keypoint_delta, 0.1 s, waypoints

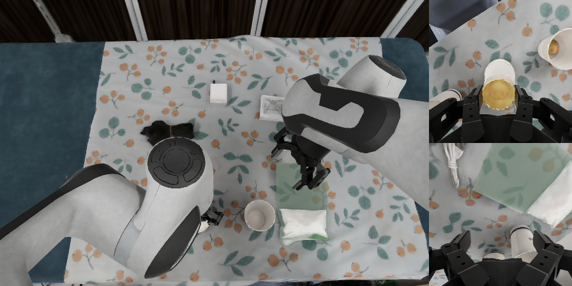R 171 736 215, -34 90 -28, 48 -9 -88, 85. L -45 694 115, 0 100 -1, -87 0 50, 42. Camera 837, 0 93 36, 100 0 0

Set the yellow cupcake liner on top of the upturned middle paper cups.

R451485501616517529572530596 L500504501487499510515499493
